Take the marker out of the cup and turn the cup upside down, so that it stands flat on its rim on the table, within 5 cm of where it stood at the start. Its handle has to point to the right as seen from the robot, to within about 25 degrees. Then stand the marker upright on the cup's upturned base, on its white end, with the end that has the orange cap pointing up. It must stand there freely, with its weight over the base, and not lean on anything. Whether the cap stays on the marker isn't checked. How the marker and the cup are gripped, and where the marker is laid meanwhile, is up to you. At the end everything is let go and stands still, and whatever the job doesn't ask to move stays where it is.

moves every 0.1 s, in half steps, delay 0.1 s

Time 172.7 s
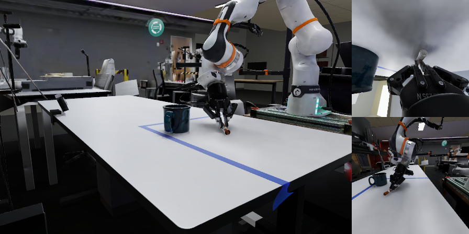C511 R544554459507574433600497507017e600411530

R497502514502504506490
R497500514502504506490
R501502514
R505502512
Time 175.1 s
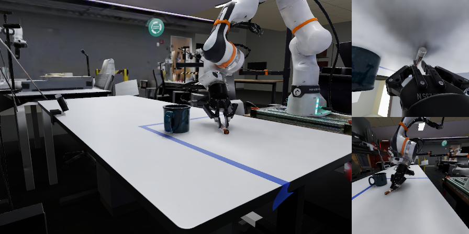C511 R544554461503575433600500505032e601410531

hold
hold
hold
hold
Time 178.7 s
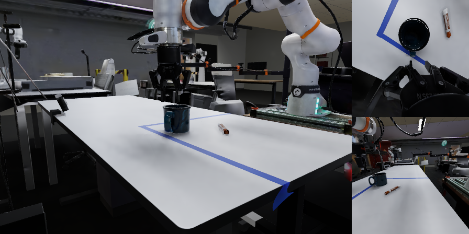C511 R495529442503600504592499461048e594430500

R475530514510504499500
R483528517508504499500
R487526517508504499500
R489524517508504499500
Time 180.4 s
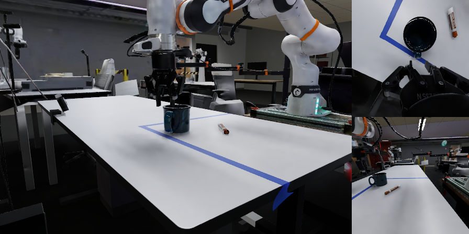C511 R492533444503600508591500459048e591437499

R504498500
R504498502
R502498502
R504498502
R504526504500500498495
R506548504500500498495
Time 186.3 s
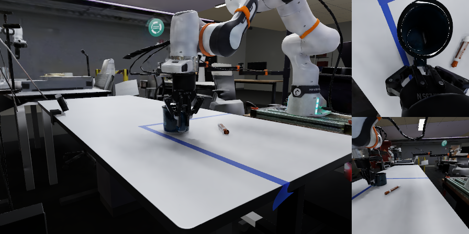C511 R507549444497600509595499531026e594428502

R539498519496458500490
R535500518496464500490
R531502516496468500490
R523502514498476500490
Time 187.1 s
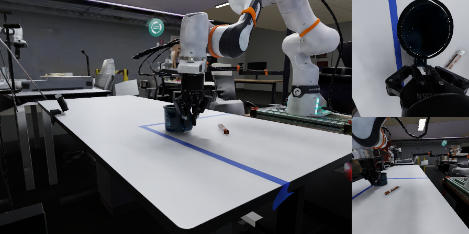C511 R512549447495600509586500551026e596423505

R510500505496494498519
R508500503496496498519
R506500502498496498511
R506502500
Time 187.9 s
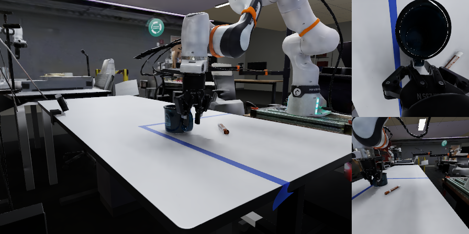C511 R514549448496600507584500554045e597422506

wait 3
R496502500513502509500
R496502502525502518500
R494500504539502525500
R498500502544504529500
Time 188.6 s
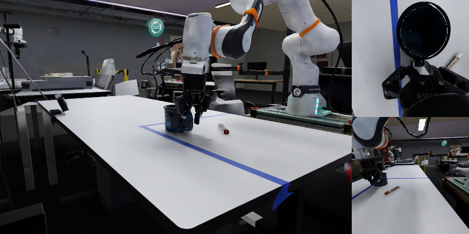C511 R513549448488598517584500555045e599422502

R496498504548504529500
R488496505548506531500
R482496507548506531500
R476496506548506533500
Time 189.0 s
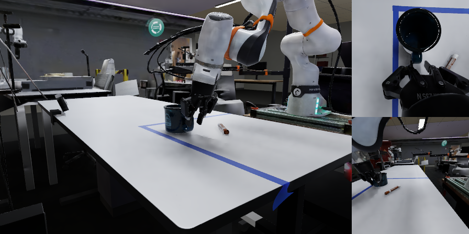C511 R515548449476589538583499555045e604424493

R476496506548506533500
R474496504550506535500
R474494502550504535500
R474492500548504537500
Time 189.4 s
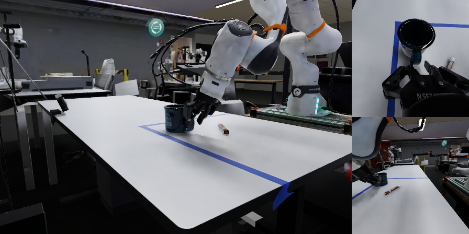C511 R515548450467577555584497555045e606429485

R474492498542504533500
R474492496534504530500
R474492494523504523500
R476490494513504519500
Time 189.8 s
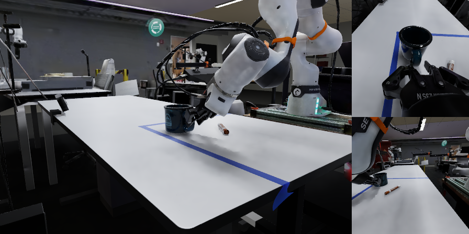C511 R514549451459562567584497555045e609436478

R478486495509504515500
R480484497507504512500
R484484495505504512500
R486488495505502510500
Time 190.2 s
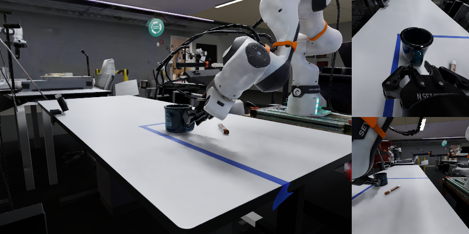C511 R512548451458560568584498554045e609439477

R490492493505502508500
R494496496504502506500
R496500496
hold
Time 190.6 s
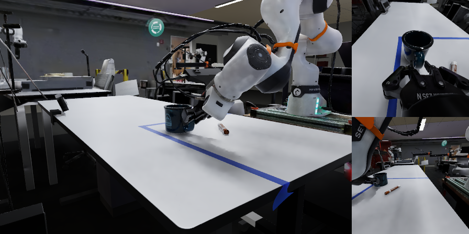C511 R512547450457558569585500553045e609440476

hold
hold
hold
hold
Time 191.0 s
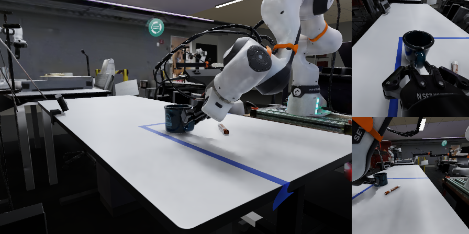C511 R511547450456557570585500553045e609441475

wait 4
R504500502500500498460
R504500502500500498460
R504500502500500498460
R504500502500500498469
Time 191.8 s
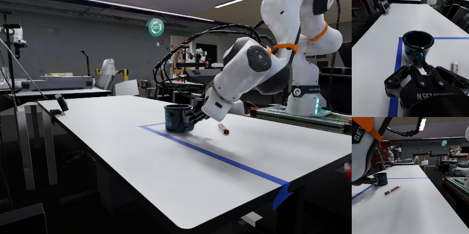C511 R511547450457557570585500553026e609441475

R504500502500498498475
R504500502500498498475
R504500502500498498475
hold
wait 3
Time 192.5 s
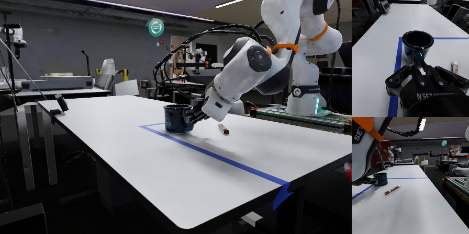C511 R511547450456557570585500553026e609440476

R495478510
R489456519
R476432535
R465412546
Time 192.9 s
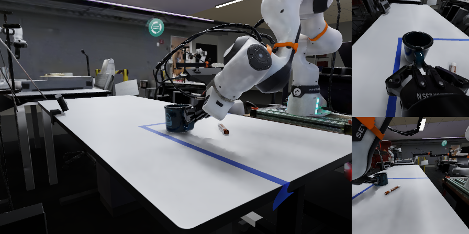C511 R511545452457557570585498553026e609437477

R456404555496500502490
R454406561
R465422546484498495490
R478438527475498488490
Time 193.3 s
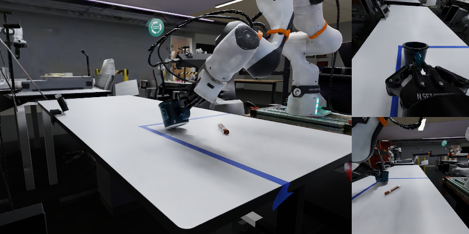C511 R506533460459560569585498553026e609429483

R494452506465498482490
R509460491457500477490
R513466481454502475490
R516468477452502473490
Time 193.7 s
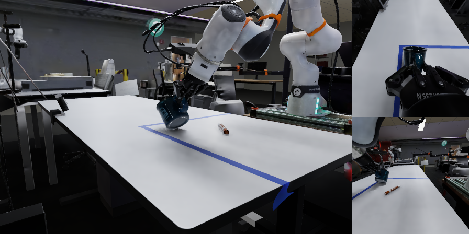C511 R506529460467577554584499554026e608420493

R514472477452502473490
R511474479452500473490
R507478478452500473490
R508480476450500473490
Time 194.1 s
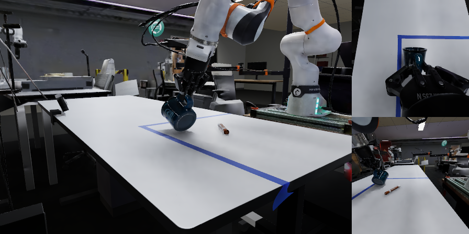C511 R509527458478590537584498555026e607415500

R506480474450502473490
R504480472450502475490
R502480472450502475490
R502482472452502475490
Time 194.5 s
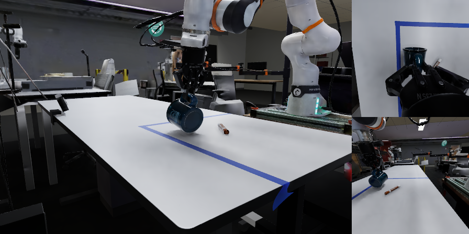C511 R511527455493599515583497555026e606412507

R498482476463502484490
R494484476463502484490
R496484472461502481490
R494484474465504486490
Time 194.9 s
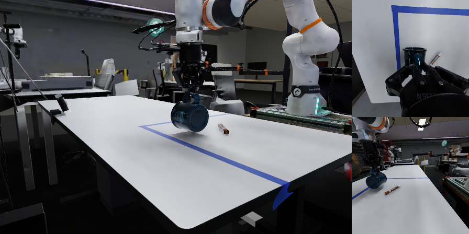C511 R514526453506600497583497556026e604412513

R489484477469504488490
R489486479473504488490
R487486479479504491490
R485488481484504495490
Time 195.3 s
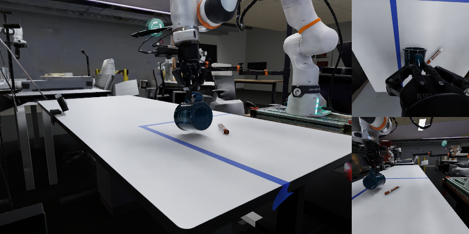C511 R515526452510599488583498556026e603412515

R485488483488504495490
R485490485490504497490
R485490485490504497490
R483490487490504497490
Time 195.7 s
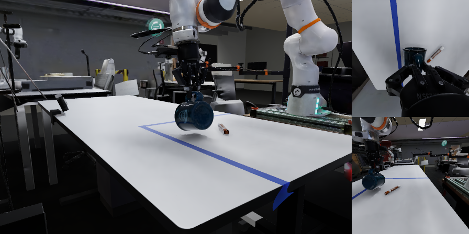C511 R515525451511598486583499556026e602412516

R483490491492504497490
R482492493
R484496493
R490500493
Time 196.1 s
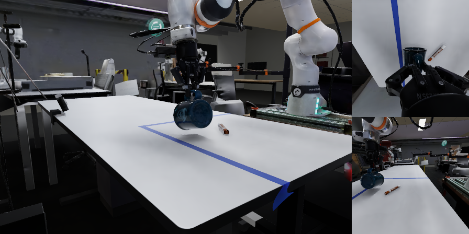C511 R513524450511598482584500554026e602412516

R496502494
R500502496
hold
hold
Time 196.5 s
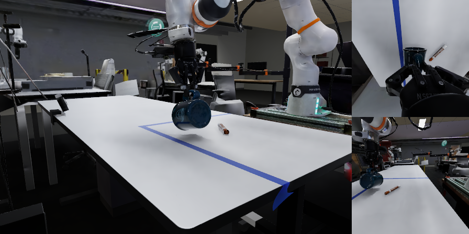C511 R512524450512598482584500555026e601413516

hold
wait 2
R497508510488496493490
R495516518477494484490
R484524531465494478490
